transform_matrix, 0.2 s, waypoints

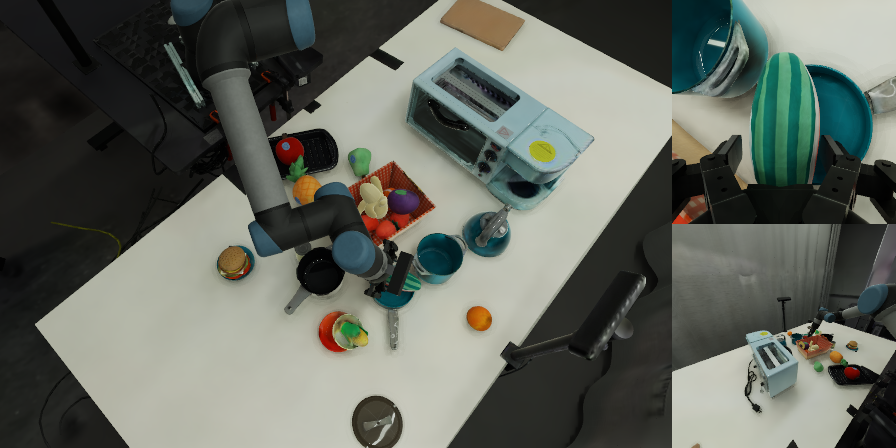R 813 -151 62, 14 38 -92, 32 -89 -32, 64. Camera 963 -518 1066, -30 34 -89, 75 67 0
matrix: 0.937 0.323 0.135 0.813 0.254 -0.892 0.375 -0.151 0.242 -0.317 -0.917 0.062; gripper: 0.064

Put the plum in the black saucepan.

matrix: 0.938 0.317 0.142 0.818 0.246 -0.895 0.372 -0.162 0.245 -0.314 -0.917 0.097
